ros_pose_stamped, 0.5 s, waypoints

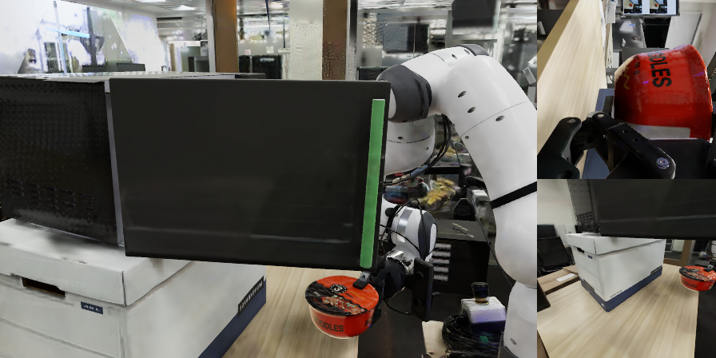R 291 -115 114, 43 90 1, 0 0 100, 78. Camera 276 673 589, 23 -94 -26, -97 -24 0
pose: {position: {x: 0.2906, y: -0.1155, z: 0.1145}, orientation: {x: 0.155, y: 0.688, z: 0.692, w: 0.156}}
gripper: {position: 0.0785}

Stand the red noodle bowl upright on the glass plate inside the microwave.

pose: {position: {x: 0.3689, y: -0.0843, z: 0.3006}, orientation: {x: 0.182, y: 0.679, z: 0.687, w: 0.185}}
gripper: {position: 0.0786}
